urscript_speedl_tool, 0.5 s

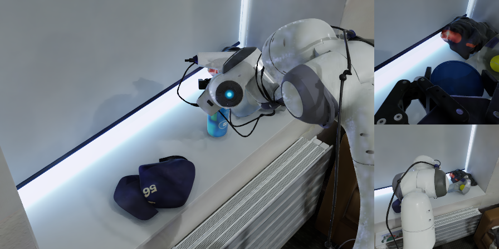R 108 868 1188, 0 51 86, 100 -1 0, 77. Camera 1081, 0 66 75, 100 0 0

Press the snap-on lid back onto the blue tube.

speedl(in_tool([0.022, -0.001, -0.012, 0.00, 0.00, 0.00]), a=5)
rq_move(149)
